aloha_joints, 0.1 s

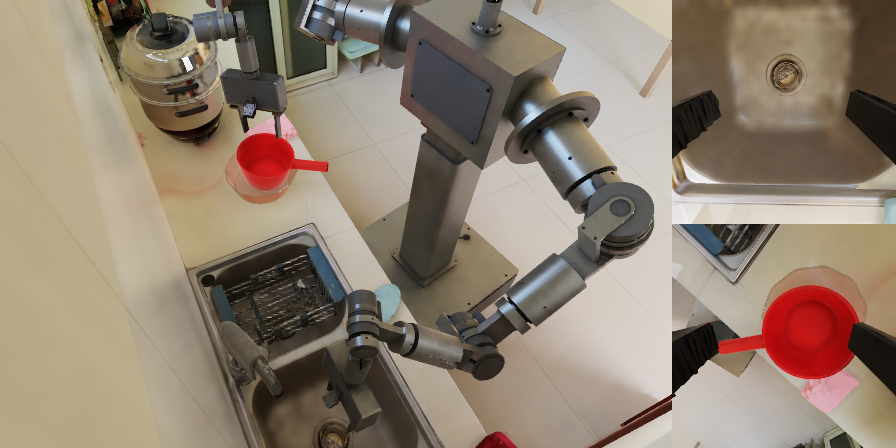R joints 46 64 -50 -101 128 60 32, 446 -323 270, 5 17 -98, 54 -84 -12, 96. L joints 31 76 -60 -69 -26 114 -26, 685 366 69, 14 -2 -99, -18 -98 0, 96. Torso joints 35. Base. Camera 898 630 1228, -36 -48 -80, -80 60 0
[0.548, 1.332, -1.042, -1.204, -0.456, 1.992, -0.459, 1.00, 0.800, 1.120, -0.873, -1.760, 2.237, 1.049, 0.561, 1.00, 0.035, 0.000, 0.000, 0.000]

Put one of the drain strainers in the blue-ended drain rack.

[0.582, 1.344, -1.041, -1.114, -0.434, 1.880, -0.432, 1.00, 0.800, 1.120, -0.873, -1.760, 2.237, 1.049, 0.561, 1.00, 0.035, 0.000, 0.000, -0.001]
